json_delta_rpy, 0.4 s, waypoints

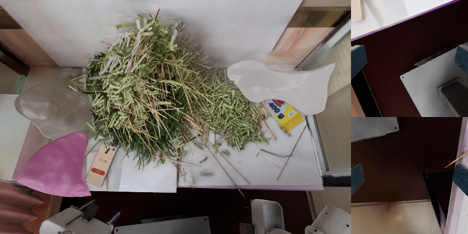R 331 -355 89, 0 -1 -100, 98 -20 0, 94. L 423 133 75, 26 -14 -96, -46 -89 0, 94. Base. Camera 474 -150 776, 35 -1 -94, -11 -99 -3

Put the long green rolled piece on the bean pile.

{"right": {"rotation": {"roll": -0.1, "pitch": 0.0, "yaw": 0.0}}, "left": {"position": {"x": -0.1, "y": -0.1, "z": -0.1}, "rotation": {"roll": 0.0, "pitch": 0.0, "yaw": 0.1}}, "base": {"forward": 18.5, "left": 3.3, "turn_left": 0.4}}
